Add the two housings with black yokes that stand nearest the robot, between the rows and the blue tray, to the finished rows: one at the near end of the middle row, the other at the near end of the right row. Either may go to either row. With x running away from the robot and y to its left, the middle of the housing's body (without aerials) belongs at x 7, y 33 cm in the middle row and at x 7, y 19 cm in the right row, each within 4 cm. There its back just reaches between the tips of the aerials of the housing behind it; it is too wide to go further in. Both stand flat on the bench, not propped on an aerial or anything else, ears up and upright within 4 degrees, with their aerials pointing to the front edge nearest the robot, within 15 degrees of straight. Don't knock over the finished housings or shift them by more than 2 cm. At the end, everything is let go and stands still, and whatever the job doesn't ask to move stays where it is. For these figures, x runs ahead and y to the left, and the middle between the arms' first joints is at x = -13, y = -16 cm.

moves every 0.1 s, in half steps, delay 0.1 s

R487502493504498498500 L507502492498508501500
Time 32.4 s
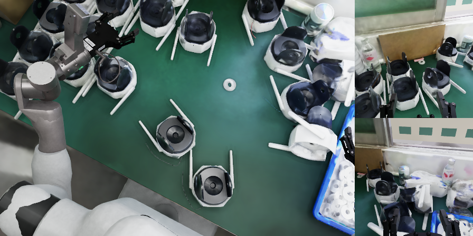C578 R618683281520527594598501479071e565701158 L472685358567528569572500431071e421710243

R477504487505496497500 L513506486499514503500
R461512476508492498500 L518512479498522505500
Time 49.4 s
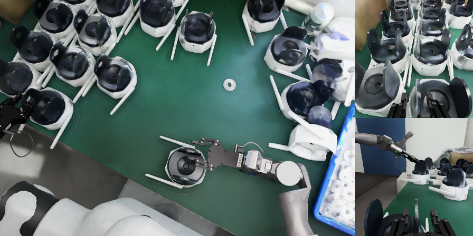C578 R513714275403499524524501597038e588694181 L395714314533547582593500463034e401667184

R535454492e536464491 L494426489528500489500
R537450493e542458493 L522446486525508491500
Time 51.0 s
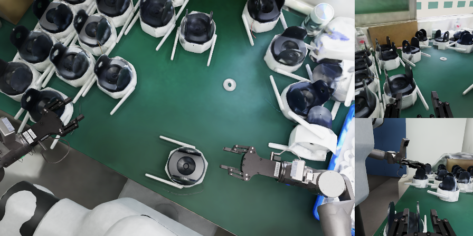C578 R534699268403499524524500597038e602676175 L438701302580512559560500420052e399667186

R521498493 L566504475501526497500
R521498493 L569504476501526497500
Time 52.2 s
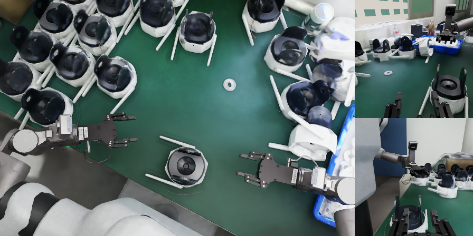C578 R544698263403499524524500597038e605670172 L478703287599509508508500400052e383673209

R512500498 L562500475502526499500e478516572
R512500498 L557504475500524500500
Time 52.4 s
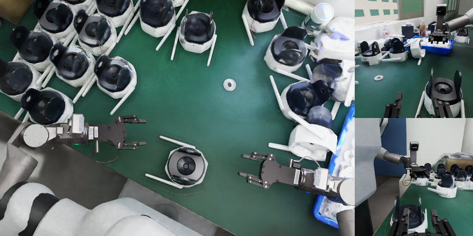C578 R545698263403499524524500597038e606668173 L485703285600509499499500400052e381676215

R510502497 L550502479500520500500
R508500498 L541502484502516499500
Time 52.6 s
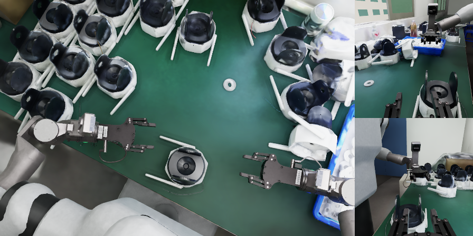C578 R546697263403499524524500597038e606668172 L490704282599509491491500400052e380678222

R508500498 L532502487500512500500
R506500499 L526502490500510500500
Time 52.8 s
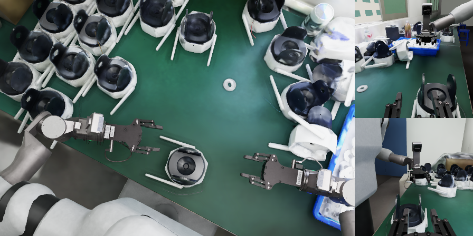C578 R546697262403499524524500597038e606667172 L494704280599509486486500401052e380680226

R506500499e507486505 L521500493500508500500
R504500500e508484507 L517502493500508500500e496502530
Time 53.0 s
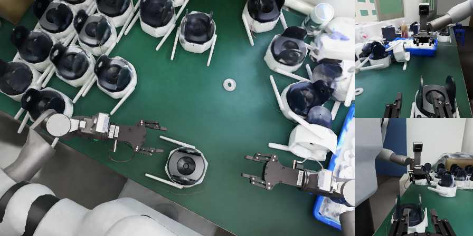C578 R547697262403499524524500597038e607667172 L497704279598509483482500402052e380681228

R505502502 L512502493500506500500e495500528
R505500502 L512502493500506500500
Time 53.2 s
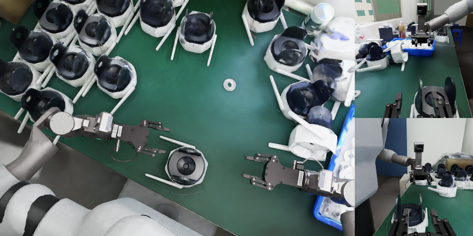C578 R547697262403499524524500597038e607665173 L498704279598509480480500402052e380682231

R505500502 L513502495
R504500500 L511502496500504500500
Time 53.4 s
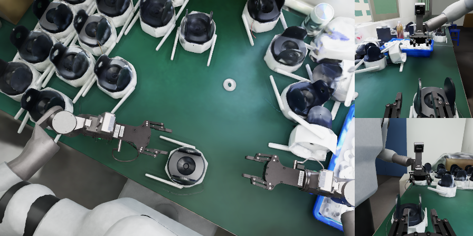C578 R547697262403499524524500597038e607665173 L499704278597509478478500402052e380682233

R504500500 L510502497
L505500497
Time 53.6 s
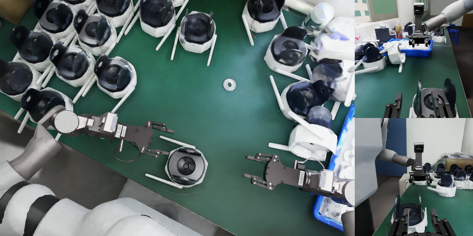C578 R547697262403499524524500597038e607665173 L500704278597509477477500403052e381683234

hold
Le498498508
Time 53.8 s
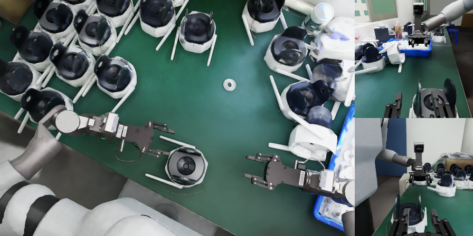C578 R548697262403500524524500597038e607665173 L501704278597509477477500403052e381683234

Le498498508
hold
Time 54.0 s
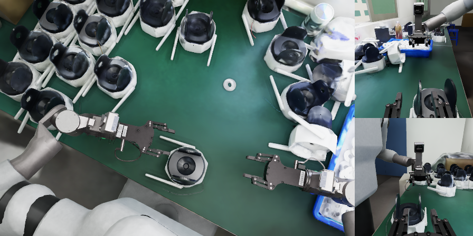C578 R548697262403500524524500597038e607665173 L501704278597509477477501403052e380683234

hold
hold
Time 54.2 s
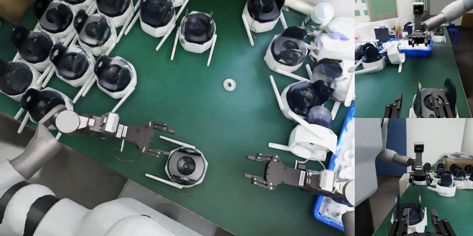C578 R548697262403500524524500597038e607665173 L501704278597509477477500403052e380682235

L513512495500502500488
L529522491500502500488
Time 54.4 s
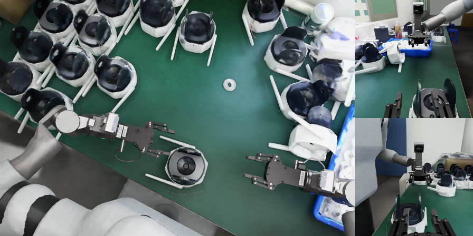C578 R548697262403500524524500597038e607665173 L501705277597509477476500403051e381683235

L543532488499500498492
L551538485
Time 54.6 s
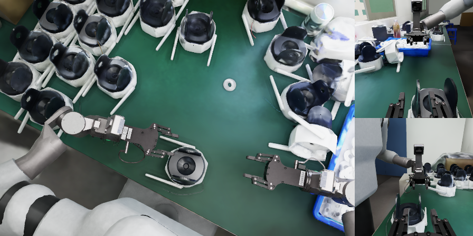C578 R548697262403500524524500597038e607665173 L505708276597509476476501403042e382685236

L542530488
L534522491
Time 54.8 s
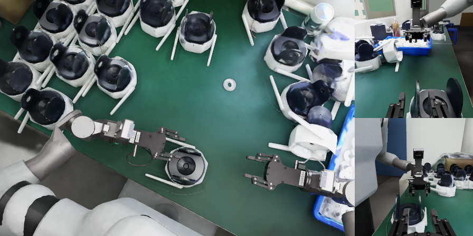C578 R548697262403500524524500597038e607665173 L509712274597509476476500403041e385689236

L532522492
L520514496
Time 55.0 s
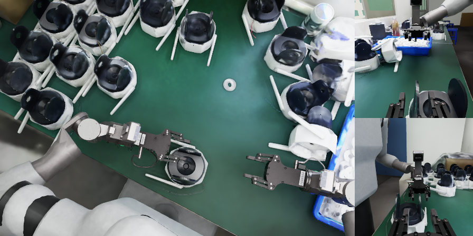C578 R548697262403500524524500597038e607665173 L513714273597509476476500403041e387691236

L508504502500498500460
L502500504500498500460
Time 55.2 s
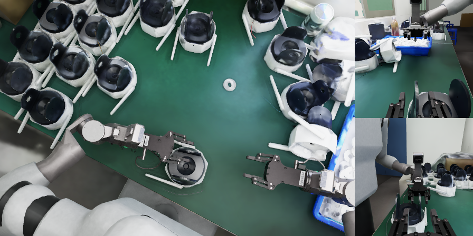C578 R548697262403500524524500597038e607665173 L514715273597509476476500403035e389692236

L501500502500500500473
L500500500500500500489
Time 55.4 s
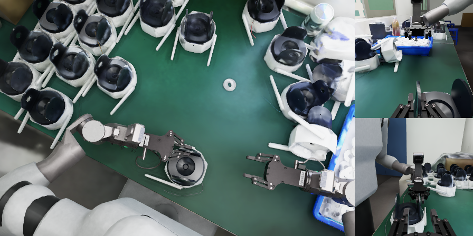C578 R548697262403500524524500597038e607665173 L514715273597509476476500403012e389692236

L501500502500500500489
L501500502500500500489
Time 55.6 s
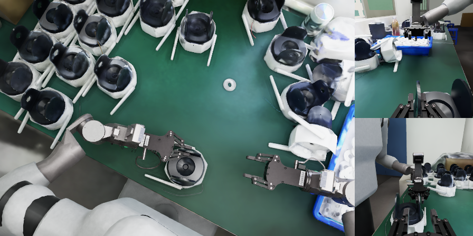C578 R548697262403500524524500597038e607665173 L514715273597509476476500403012e389692236

L501482502
L500464500
L500454500
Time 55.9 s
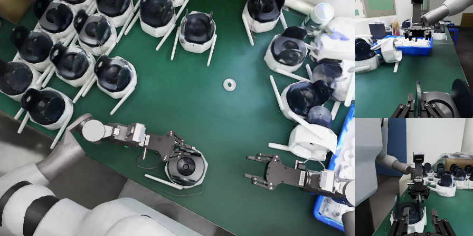C578 R548697262403500524524500597038e607665173 L515713273597509476476500403012e388692236

L500456500
L498474501
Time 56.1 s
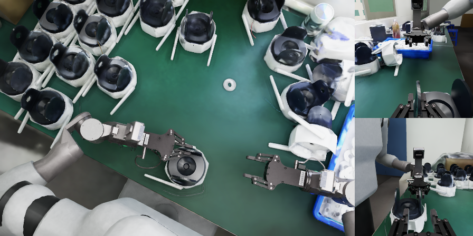C578 R548697262403500524524500597038e607665173 L515709273597509476476500403012e388691236

L497490499
hold
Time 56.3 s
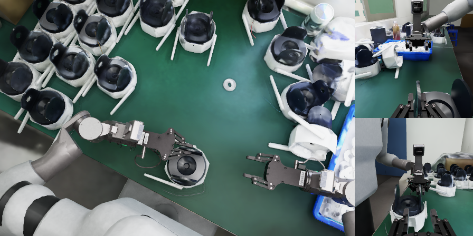C578 R548697262403500524524500597038e607665173 L515707273597509476476500403012e387691237

hold
hold
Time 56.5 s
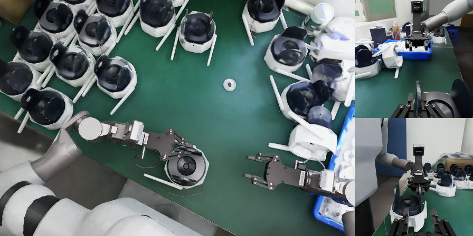C578 R548697262403500524524500597038e607665173 L514707273597509476476500403012e387690236

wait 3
L488500507500492500490
L475500512500486500490
L456502515500478500490
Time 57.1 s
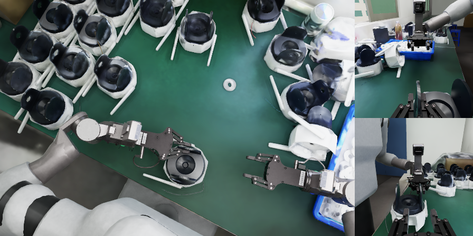C578 R548697262403500524524500597038e607665173 L513706274598509480480500402012e386689234

L444502522500470500490
L435504522498466501490
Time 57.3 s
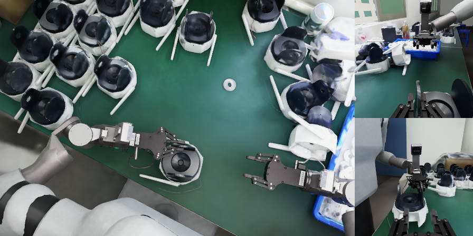C578 R548697262403500524524500597038e607665173 L508706276599508489489501401012e383685229

L432504522498464501490
L457504512498478501490
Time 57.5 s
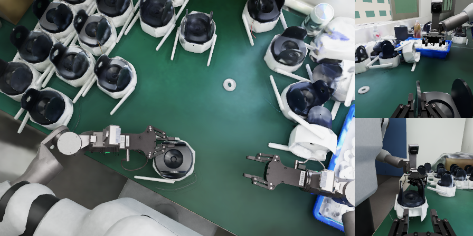C578 R548697262403500524524500597038e607665173 L502706279600508501501501400012e381679221

L455504513498478501490
L441500521500468500490
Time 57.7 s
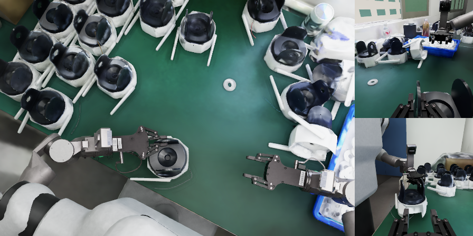C578 R548697262403500524524500597038e607665173 L497707280599508509509501400012e381675214

L457504512498478501490
L456502511498478501490
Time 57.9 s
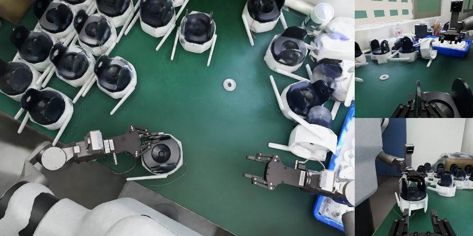C578 R548697262403500524524500597038e607665173 L492707283598508519519501402012e382671208

L440498519500468500490
L456504511498478501490
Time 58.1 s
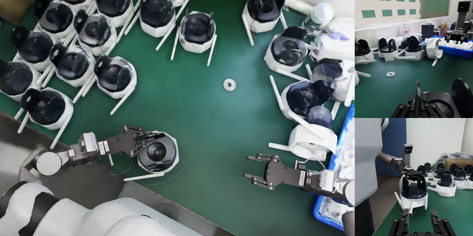C578 R548697262403500524524500597038e607665173 L487706284596508528528501404012e383667203

L455504509498478501490
L440500515500468500490
